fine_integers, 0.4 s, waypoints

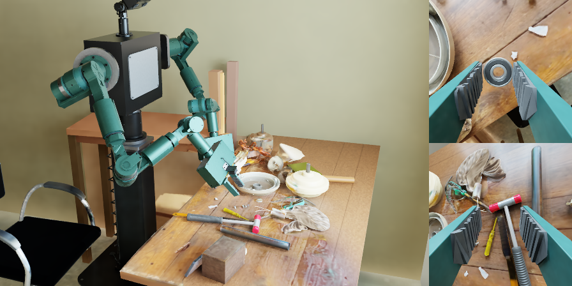R 501 -222 164, 56 24 -80, -8 -94 -33, 40. L 351 13 94, 20 -16 -97, -59 -80 1, 31. Camera 943 -1675 890, -32 88 -34, 94 34 0
50140,-22173,16441,-27087,2484,-8080,4046,35057,1268,9436,28804,-9477,3617,3148

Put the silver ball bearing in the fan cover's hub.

50142,-22173,16443,-27079,2511,-8070,4001,47584,10488,7837,30130,-5919,3811,2063
